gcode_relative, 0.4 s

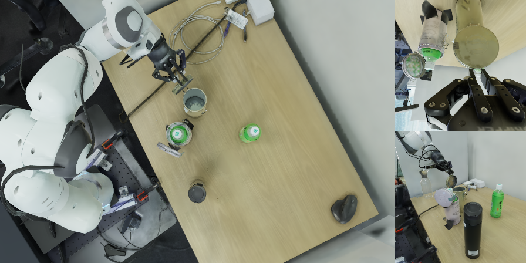R 504 118 259, 11 -78 -62, 99 14 0, 19. Camera 399 -127 1361, 4 6 -100, 81 -58 0

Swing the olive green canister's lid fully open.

G91 G1 X-0.5 Y1.0 Z-2.3 A0.4 B0.3 C0.0 S40.4
